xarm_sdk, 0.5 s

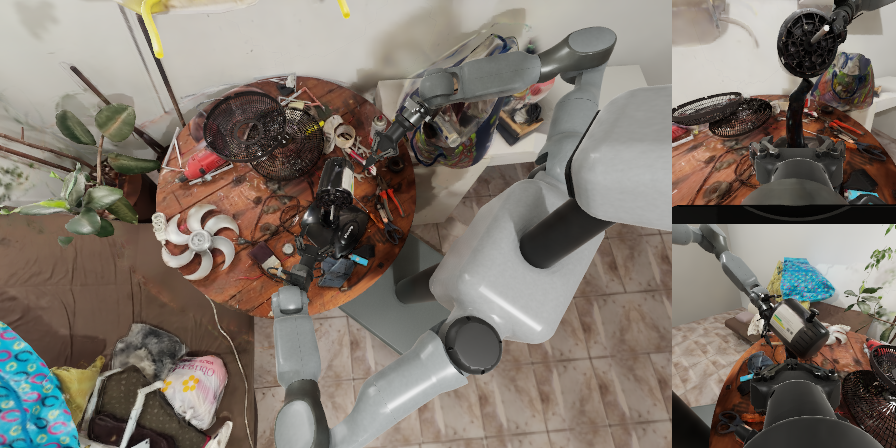R 420 -78 297, 16 85 -50, 99 -15 6, 0. L 437 130 170, 31 -86 -41, -94 -33 -1, 89. Camera 238 319 1190, 16 -22 -96, -81 -59 0
right.set_servo_cartesian([419.7, -77.9, 296.8, 173.7, -59.6, 86.7])
right.set_gripper_position(0)
left.set_servo_cartesian([436.7, 129.7, 169.9, -178.5, -66.0, -71.8])
left.set_gripper_position(845)

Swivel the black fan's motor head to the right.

right.set_servo_cartesian([419.5, -74.8, 323.3, 174.6, -59.2, 87.5])
left.set_servo_cartesian([431.0, 115.0, 156.2, -180.6, -67.1, -67.0])
left.set_gripper_position(850)
